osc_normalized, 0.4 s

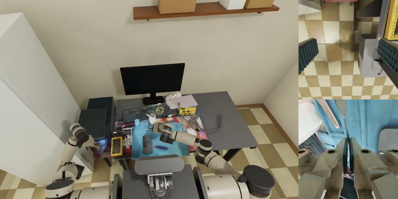R 555 -6 59, 45 36 -82, -89 21 -40, 2. L 384 438 124, -1 -4 -100, -1 -100 4, 76. Camera -122 31 1206, 66 -3 -75, -8 -100 -3

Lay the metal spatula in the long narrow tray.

[0.022, -0.011, -0.051, 0.179, 0.115, 0.201, 1.00, 0.000, 0.000, 0.000, 0.000, 0.000, 0.000, -1.00]
